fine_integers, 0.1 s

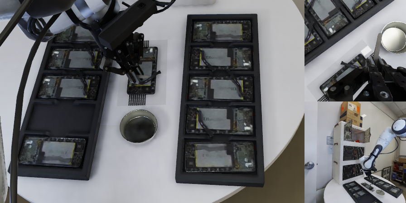R 569 -33 79, -25 -34 -91, -79 62 -2, 10. Camera 0 -207 864, 53 14 -83, 8 -99 -12
56870,-3269,7946,11976,-24649,2869,987

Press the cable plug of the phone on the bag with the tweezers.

57153,-3745,6036,11815,-24200,2899,0
